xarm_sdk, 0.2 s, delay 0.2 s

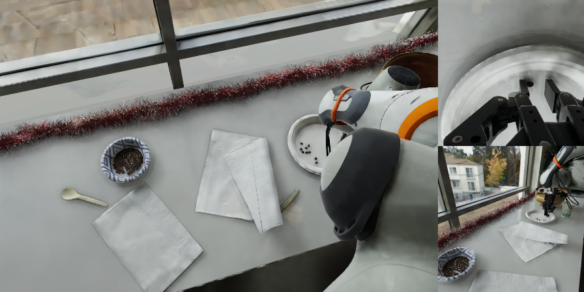R 526 -322 15, -2 2 -100, -92 39 2, 26. Camera 144 92 826, 45 -2 -89, -5 -100 1
arm.set_servo_cartesian([526.1, -322.2, 15.2, 178.6, 0.6, -113.2])
arm.set_gripper_position(253)

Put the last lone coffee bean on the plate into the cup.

arm.set_servo_cartesian([530.0, -325.4, 10.3, 180.0, 0.1, -112.7])
arm.set_gripper_position(0)
